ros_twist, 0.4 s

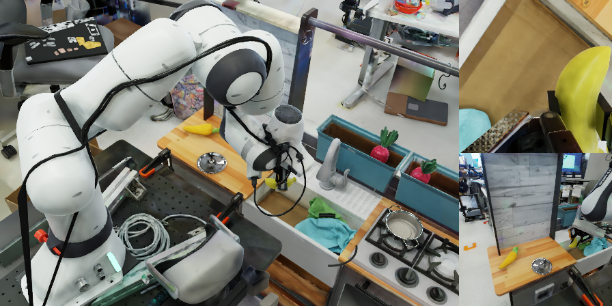R 573 -102 29, 16 10 -98, 75 63 19, 26. Camera -215 -586 1061, 54 47 -70, 66 -75 0

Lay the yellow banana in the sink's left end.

twist: {linear: {x: 0.014, y: 0.008, z: -0.096}, angular: {x: 0.01, y: 0.00, z: 0.00}}
gripper: {position: 0.000}
